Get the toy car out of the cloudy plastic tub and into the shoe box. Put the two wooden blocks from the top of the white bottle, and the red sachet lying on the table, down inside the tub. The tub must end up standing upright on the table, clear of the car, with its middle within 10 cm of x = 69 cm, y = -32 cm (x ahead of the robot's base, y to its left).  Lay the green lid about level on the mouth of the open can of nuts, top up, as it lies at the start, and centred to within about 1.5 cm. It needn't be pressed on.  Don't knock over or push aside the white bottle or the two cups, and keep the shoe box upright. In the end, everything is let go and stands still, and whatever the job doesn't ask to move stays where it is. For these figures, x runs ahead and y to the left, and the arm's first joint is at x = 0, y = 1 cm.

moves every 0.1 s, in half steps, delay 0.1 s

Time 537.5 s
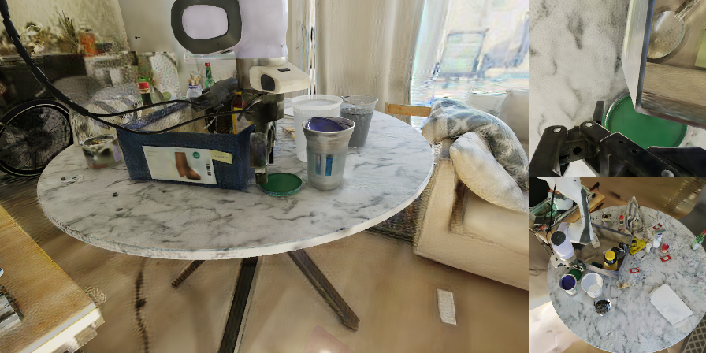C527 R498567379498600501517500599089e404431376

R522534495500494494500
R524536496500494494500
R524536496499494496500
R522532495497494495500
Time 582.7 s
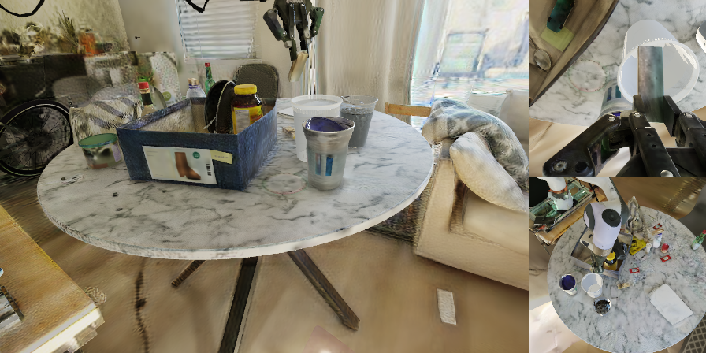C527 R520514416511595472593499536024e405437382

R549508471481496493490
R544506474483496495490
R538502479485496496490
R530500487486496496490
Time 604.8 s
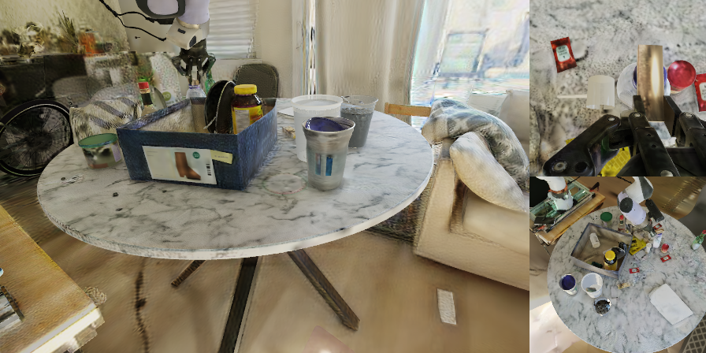C527 R440535498477582552591500541024e387427385

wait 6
R500484500
R500470500
R521450476493500496490
R543432453486500492490
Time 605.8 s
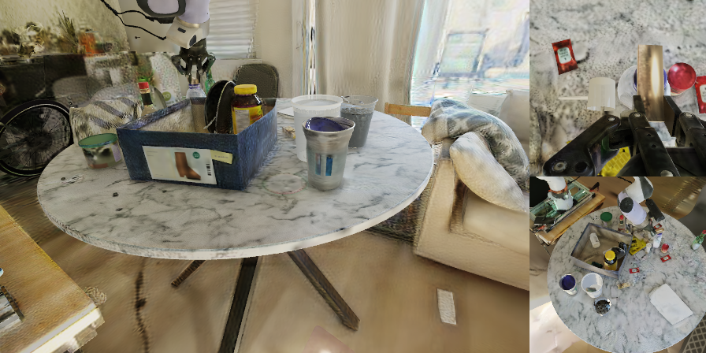C527 R440534499476582552591500541024e387427384

R559434431482502491490
R566440420482502491490
R565452418481502493490
R546468435485502494490
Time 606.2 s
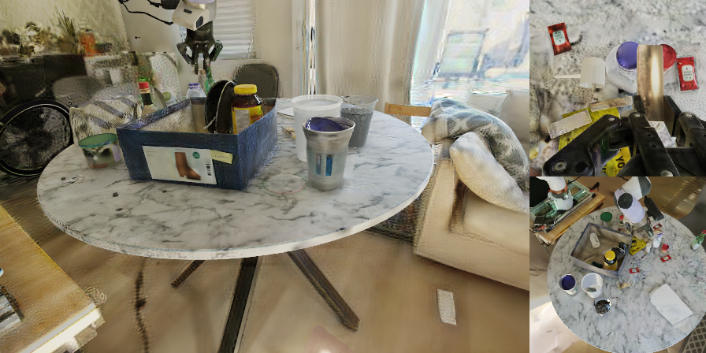C527 R449526491479586546591500541024e387424381

R545472437485502494490
R548474436483502494490
R555470430482500491490
R546472442485500494490
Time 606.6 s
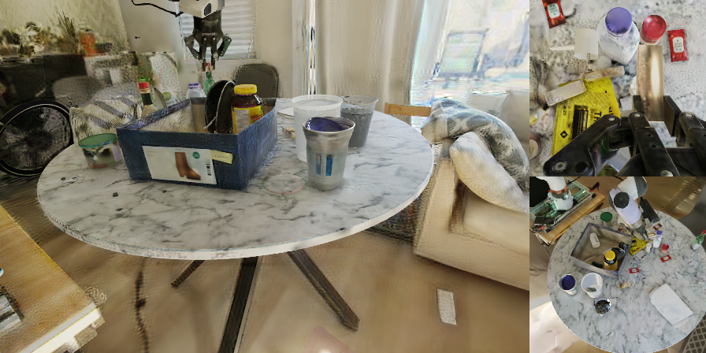C527 R457523482482590540591500541024e388422379

R549468440483502494490
R553468437482502491490
R561464433478502490490
R547468446482502491490
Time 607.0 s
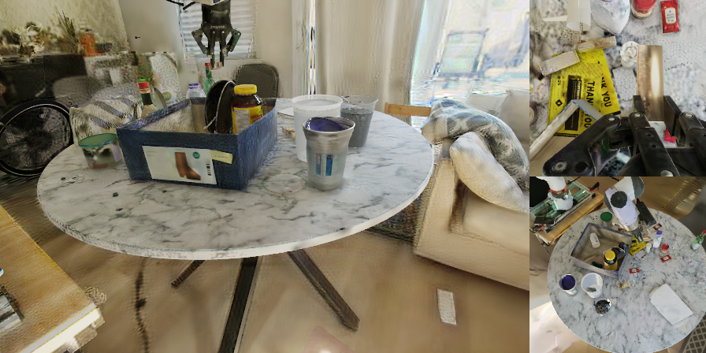C527 R466520474485593533591500541024e389422377

R549468445480502491490
R555470440474502489490
R565470434471502486490
R554474450476502488490
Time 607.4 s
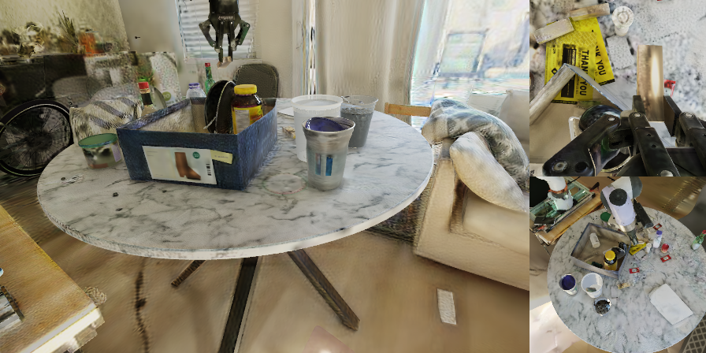C527 R473516465489597523592501540024e390422377

R558480451474502487490
R563486446471502486490
R574488439467502485490
R559490455474502487490
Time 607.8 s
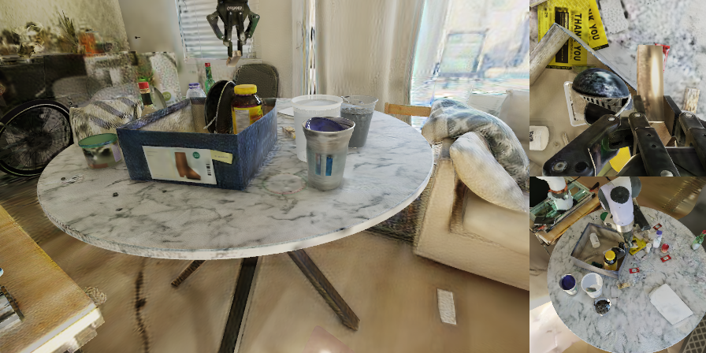C527 R481513457494599511592501540024e392423377

R561492454476502488490
R565492449476502488490
R574492437472502487490
R563492448478502488490
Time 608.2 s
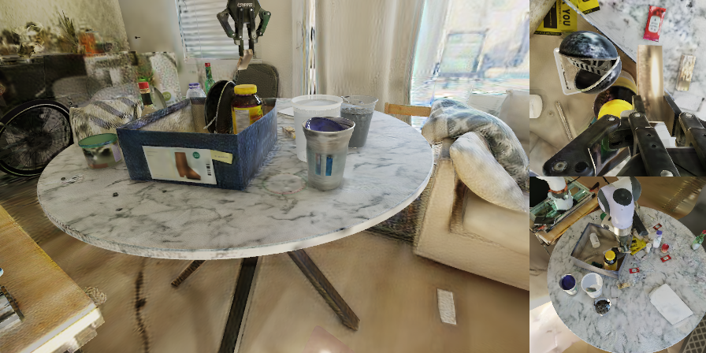C527 R490513449499600500592501539024e394426379

R565492447480502489490
R566494445480500489490
R572494436478500488490
R561494450482498491490
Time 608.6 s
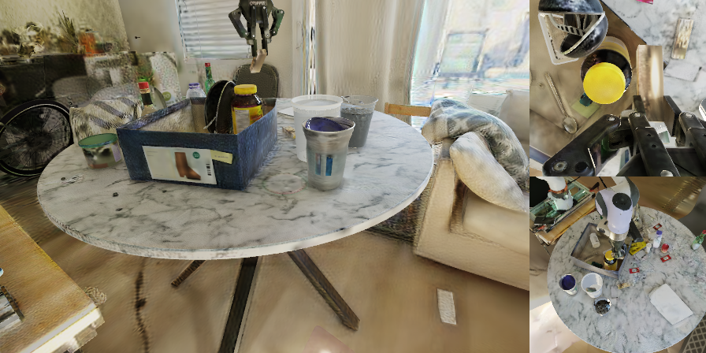C527 R498513440503599490593501538024e397429380

R562494446482498491490
R566496443482496491490
R573496434480496491490
R561494448484494492490
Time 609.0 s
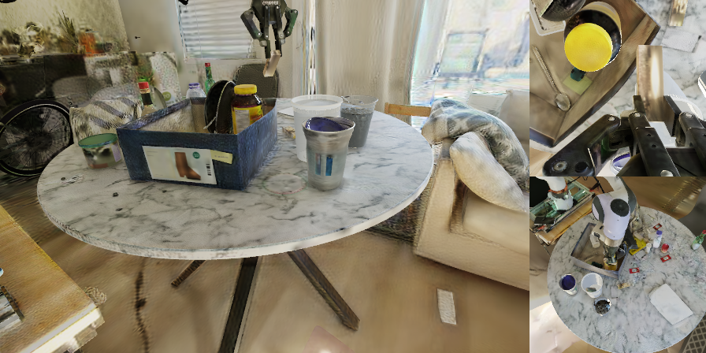C527 R507514432506598482593500536024e400432381

R563496446483494494490
R564496442481494493490
R572496436481494493490
R561496448483492494490
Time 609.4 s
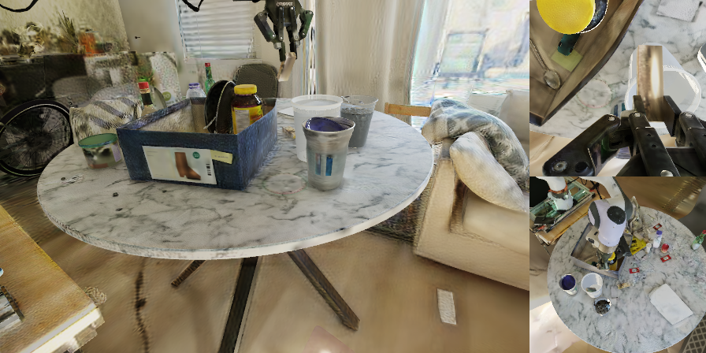C527 R515515423509597475594500535024e404436381

R558496451485492494490
R552496458485492494490
R547494463485492494490
R544494466487492495490
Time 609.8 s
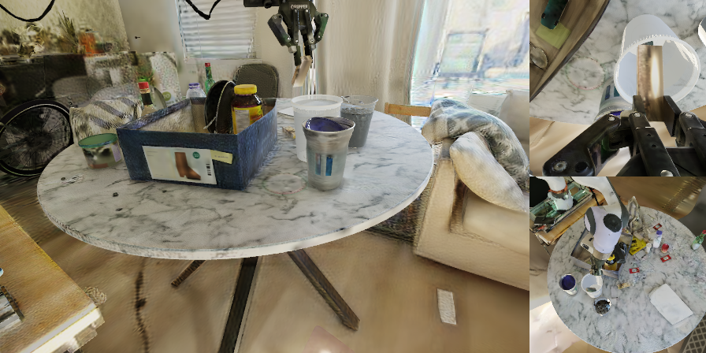C527 R522517415511595470594500535024e408440381

R539492471487492495490
R533490476489494495490
R527488482491494496490
R522490485491492496490
